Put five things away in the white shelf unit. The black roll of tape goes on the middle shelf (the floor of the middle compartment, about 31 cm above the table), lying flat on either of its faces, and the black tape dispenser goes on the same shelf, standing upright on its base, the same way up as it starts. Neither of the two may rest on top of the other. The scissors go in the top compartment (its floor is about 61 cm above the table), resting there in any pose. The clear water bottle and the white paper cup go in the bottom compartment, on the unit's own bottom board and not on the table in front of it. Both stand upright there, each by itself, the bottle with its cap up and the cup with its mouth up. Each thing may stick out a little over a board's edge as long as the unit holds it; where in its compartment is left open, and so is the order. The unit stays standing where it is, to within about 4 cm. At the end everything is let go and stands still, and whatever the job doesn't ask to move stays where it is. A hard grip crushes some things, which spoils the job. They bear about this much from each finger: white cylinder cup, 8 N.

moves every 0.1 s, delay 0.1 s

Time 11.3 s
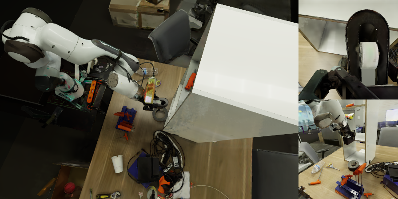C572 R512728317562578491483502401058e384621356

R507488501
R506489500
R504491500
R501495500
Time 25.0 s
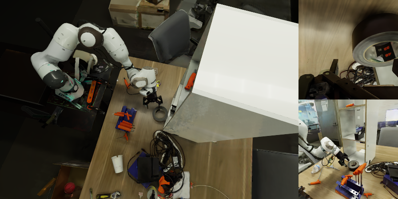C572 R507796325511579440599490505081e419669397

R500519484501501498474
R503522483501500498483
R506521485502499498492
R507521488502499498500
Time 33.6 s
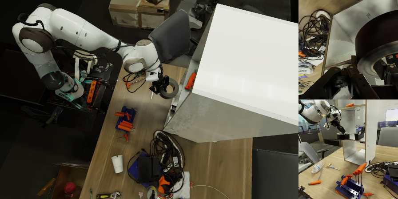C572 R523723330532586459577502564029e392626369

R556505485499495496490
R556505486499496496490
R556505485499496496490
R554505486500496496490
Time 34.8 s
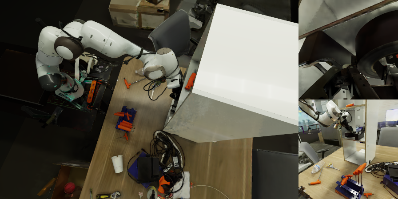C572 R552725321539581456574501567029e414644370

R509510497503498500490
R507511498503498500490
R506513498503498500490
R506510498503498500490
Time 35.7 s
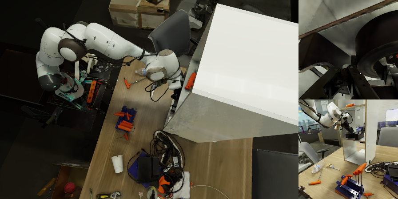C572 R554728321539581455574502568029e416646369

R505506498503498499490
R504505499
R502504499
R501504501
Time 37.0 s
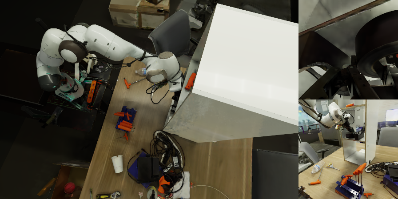C572 R555729320541581458572499569029e417647368

R499504502500500501521
R499504501500500501521
R499500499499500500514
R500493496499500500506
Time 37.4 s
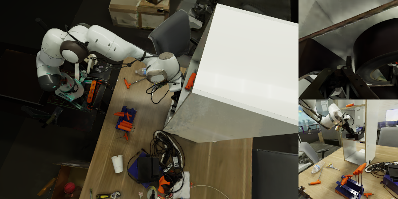C572 R555732321540582459572499569047e417648368

R500489496
R499489496
R498492497
R496495498
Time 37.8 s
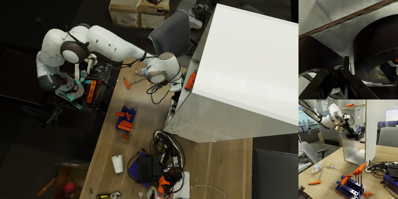C572 R556731321541581459572499569050e418648368

R496497500
R495499500
R496500501
R491490507
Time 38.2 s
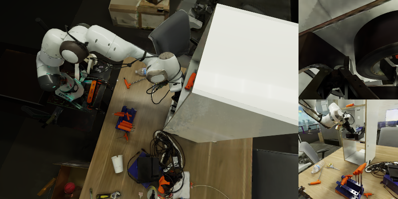C572 R556729320540582458572499569050e417647368

R486479513
R474466522
R462457529
R451472530
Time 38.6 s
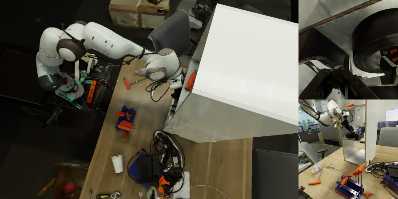C572 R554723323540581458572500570050e414644369

R445491528
R442510525
R455516516
R462521520502499499500
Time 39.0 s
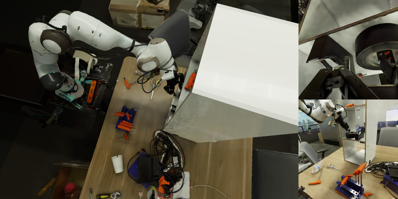C572 R542718331539582457572502569050e403634372

R467523524502496499500
R467526529502495500500
R474520524502496499500
R477520527502495500533
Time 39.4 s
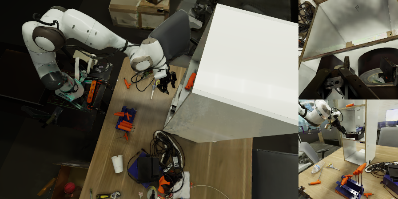C572 R533725337538583459569504572050e398630373

R478521528502493500533
R478525532502492500530
R482520526502494500522
R482522529502494500514
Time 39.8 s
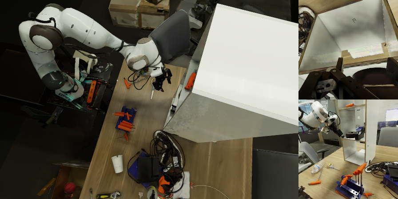C572 R527731344538584462564505576073e396629374

R483523532502493500506
R482526537503491501500
R485521530503493500500
R485521530503493501500
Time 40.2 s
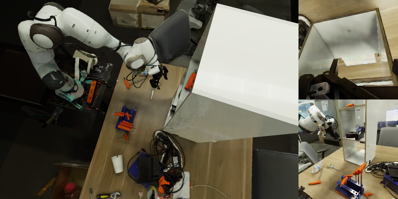C572 R522738353538586466558506581083e395628375

R484522531502492501500
R482525535502490502500
R486520528502492501500
R485522529502491501500
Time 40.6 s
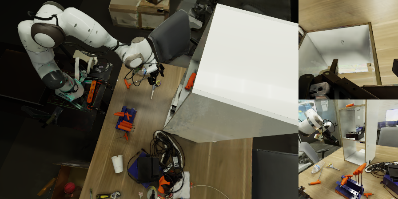C572 R518745361538588470553507585083e395629377

R484523530502491501500
R482527534502490502500
R486522527501492501500
R486523528501492501500
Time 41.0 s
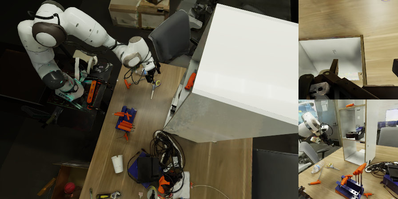C572 R513751370537589474545507589083e394629378

R485525529501492501500
R483529533502491501500
R486525526502492501500
R485526527502492501500
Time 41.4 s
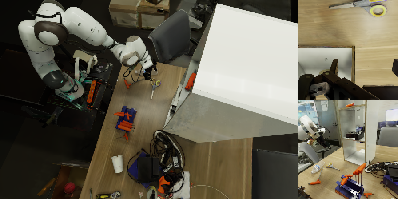C572 R508758378536590477539508592083e395630380

R484526528502492501500
R481528532502492501500
R485523526502493501500
R484525527502493501500
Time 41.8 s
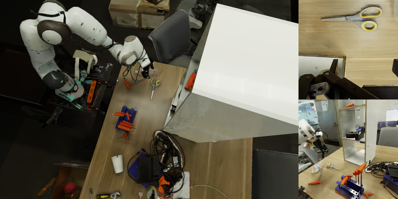C572 R503764386535592481532508595083e395631382

R484526528502492501500
R481529532502492501500
R485524525502493501500
R484527526502493501500
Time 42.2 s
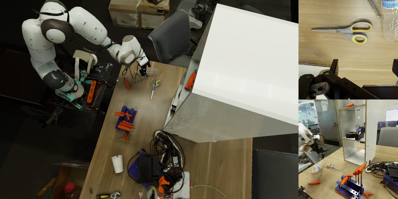C572 R498771394534593484525507597083e396632385

R484528527502492501500
R482532530503490502500
R486527524502492501500
R486529524503492501500
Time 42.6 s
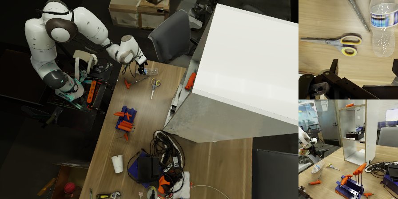C572 R492778402532594488517507598083e398635388

R488529522503492501500
R489529522503491501500
R490528520503492501500
R494523515503494501500
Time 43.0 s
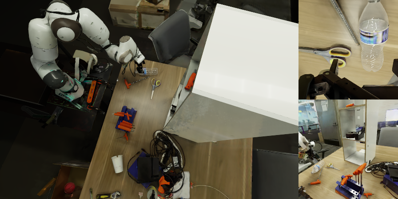C572 R488785409531595491509506599083e400638391

R497520511503494500500
R500517509503495500500
R502515509502495500500
R503514509502496500500
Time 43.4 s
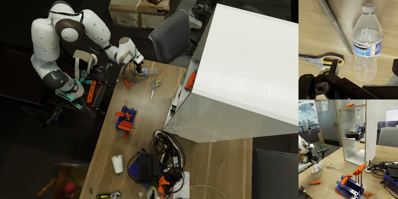C572 R485789412529595494504505600083e402640392

R503513509502496499500
R503514508503496499500
R502514508503496499500
R503513507503497499500
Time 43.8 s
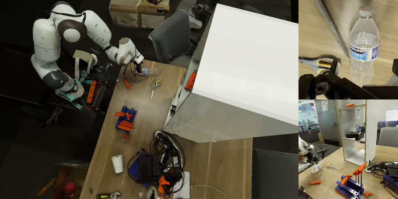C572 R484792414529596495500505600083e403642393

R504511506502498499500
R505508504
R505506504
R505505503
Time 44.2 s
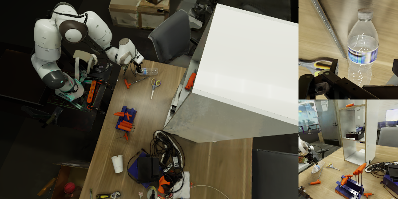C572 R484793415529596496499505600083e404643393

R504505503
R503506502
R502505502
R501503501
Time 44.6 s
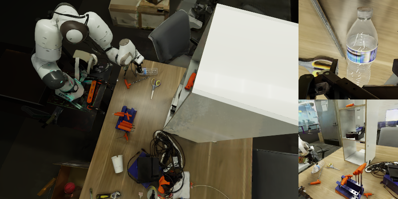C572 R485794415529596497497504600083e405644393

hold
hold
hold
hold
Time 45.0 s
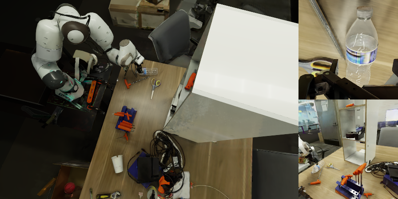C572 R485795416530595498498503600083e406645393

hold
hold
R504513500
R507524501
R509526501
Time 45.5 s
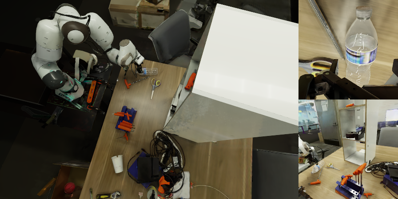C572 R485795416530595497498503600083e406646394

R510531501
R511530501
R511527501
R510523502
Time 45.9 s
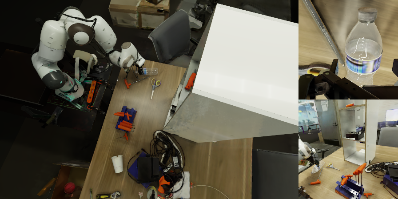C572 R487803415529596497498504600083e410651396

R509519502
R508516502
R508514501
R507513501
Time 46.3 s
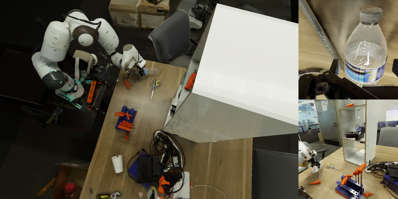C572 R488808416529596497498504600083e412656397

R507512501
R506512501
R505509501
R504506501
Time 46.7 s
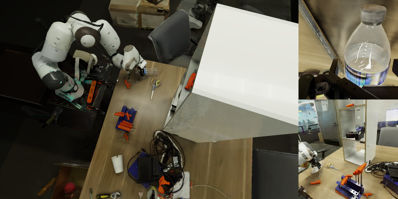C572 R490811416529596497498504600083e414659398

R503504501501500500460
R503503500501500500460
R502502500501500500460
R502502499500500500460
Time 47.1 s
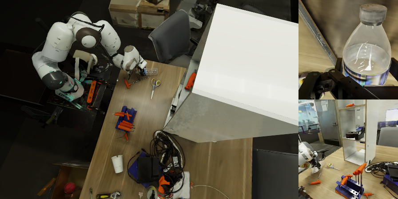C572 R490812416529596498498503600067e414659397

R502502500500500500460
R501502500500499500460
R500503500500499500460
R500503500500499500460
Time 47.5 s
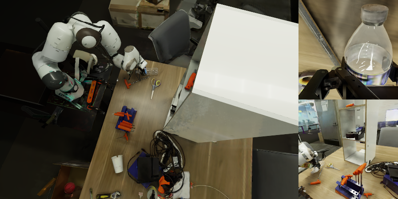C572 R491811416530596498498503600056e415660397

R500503500
R499502500
R499502500
R499502500
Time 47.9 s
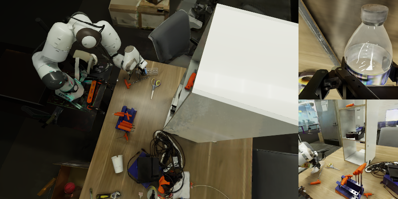C572 R491811416530595498497503600056e415660397

R499502499
R499502499
R499502499
R499502499
R499502499
R499502499
R498502499
R498502499
R498502500
R498502500
R498502499
R498502499
R498502499
R501491492498499502490
R503479485496497502490
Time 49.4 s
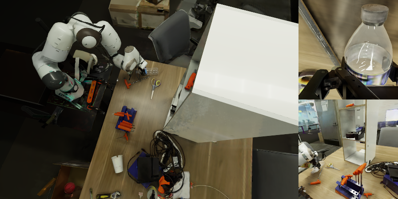C572 R491812416530595499497502600056e415660397

R507469471491492504490
R510460458485488506490
R511456453482484507490
R511454451481482507490
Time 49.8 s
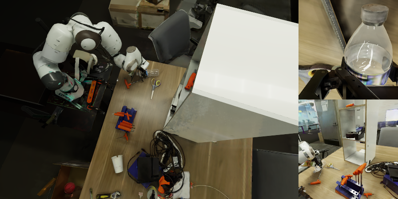C572 R493809409526596493489510599056e416657392

R509459453481481507490
R507464454481481507490
R506469456480481507490
R506471456480481507490
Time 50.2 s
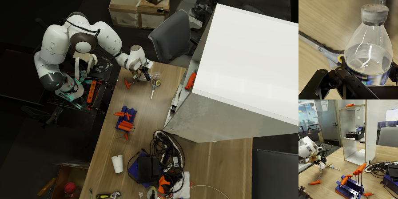C572 R496801395521596480470525592056e415651386

R507471456480481507490
R509471455479481506490
R510469453479481506490
R511469452479481506490
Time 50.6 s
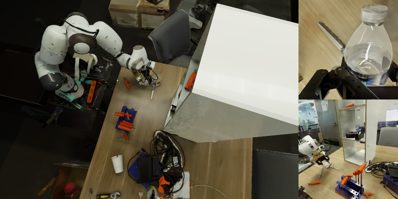C572 R497799384518593468451537579056e415650384

R511468452479481507490
R511467452478481507490
R511467453478482507490
R511467454478482507490
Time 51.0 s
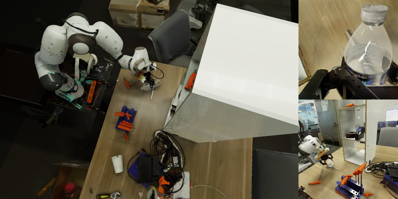C572 R500795371517587455433544560056e415650383

R511467456478482507490
R511467457478482507490
R511468458478482507490
R511469459477483508490
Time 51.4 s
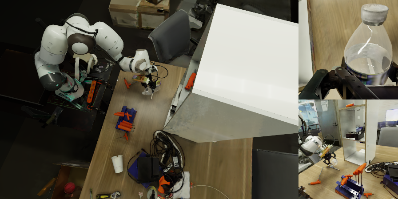C572 R501791359518580443420546538056e415650383

R514470458477483508490
R516472458477483508490
R520473458477483508490
R523474457477483508490
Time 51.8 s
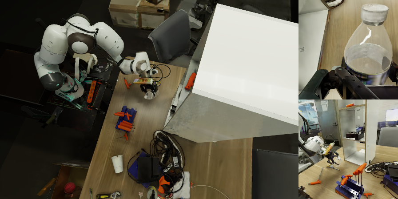C572 R503788348520570432410541515056e416651383

R527475457477482507490
R530475456477482507490
R533476456477483507490
R535476458478483507490
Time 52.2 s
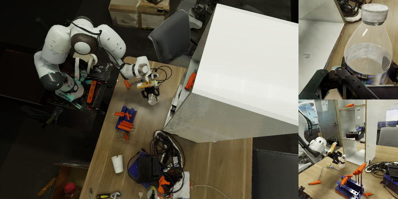C572 R507786335525559424405531492056e418655384

R530478469483487504490e506511500
R529478474485489503490e506510499
R527479477486490502490
R527478477487491502490
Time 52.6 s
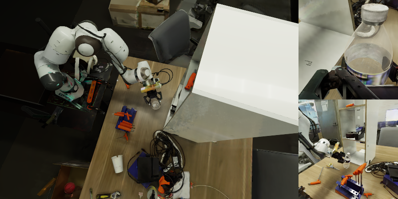C572 R513785326531550419405520476056e421660384

R526479477488492501490
R522479481491494499490
R520480484492495499490
R519479487493495498490
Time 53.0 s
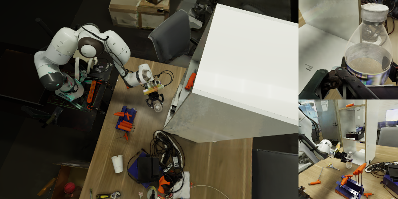C572 R517785321534545417406513469056e423663384

R519479488493495498490
R518479488494495498490
R518479487494496498490
R518479487494496498490
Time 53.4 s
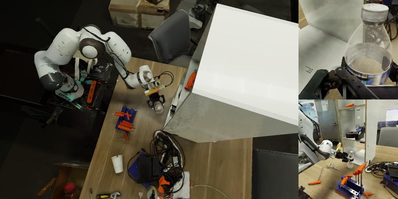C572 R519785319536542417407510465056e424665384

R516479489495496498490
R514479492496497497490
R513479494497498497490
R512479496497498496490
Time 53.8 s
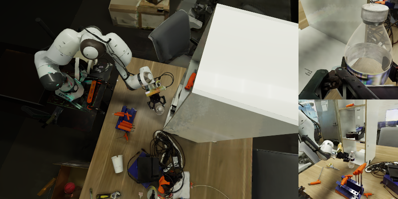C572 R520785317537541416407508463056e424667384

R512479496497498496490
R511479496498498496490
R508481496498499496490
R504486498499500497490
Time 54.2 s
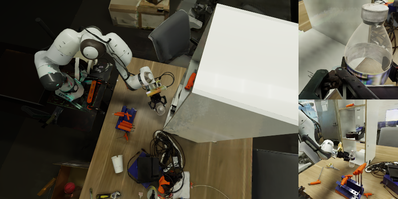C572 R523783316539539416408508461056e424667384

R500491500
R498495502
R497498502
R496500501
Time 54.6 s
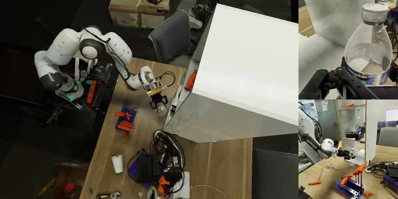C572 R524780315540537416408510461056e424666383

R495501501
R495501501
R496501502
R497500502
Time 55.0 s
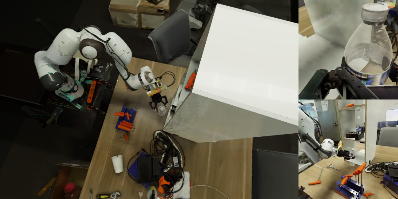C572 R524780315539538416408510462056e424665383

hold
hold
hold
hold
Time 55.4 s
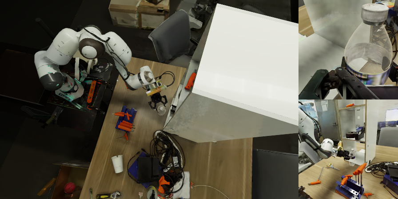C572 R523780316539538416408510462056e424665383

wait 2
R504499494498496502490
R507498489496492504490
R518499479495490504490
R528501471496489504490
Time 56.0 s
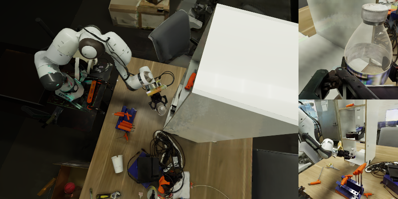C572 R524779315542536417410507457056e424665383

R536504467496489504490
R532508474498492503490
R538512474498493502490
R542514477499493502490
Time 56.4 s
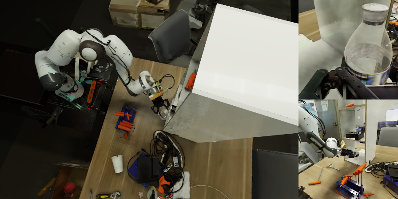C572 R530776307548533419413503450056e426667380

R545514477498493502490
R541514479499493503490
R537516481499494503490
R532518485499495503490
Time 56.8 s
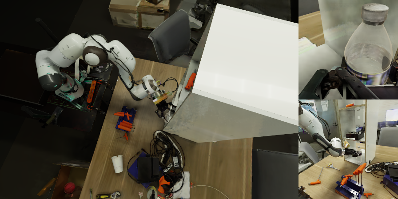C572 R538777301551532420415502447056e429672376

R529519488499496502490
R526519491500496502490
R523519493500496502490
R519519495501497503490
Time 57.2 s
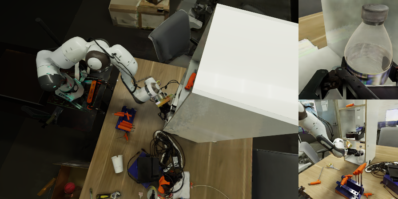C572 R543779297552531420416501446056e431677373

R516520497501497503490
R514521498501498503490
R512522499501498502490
R511522499502498502490
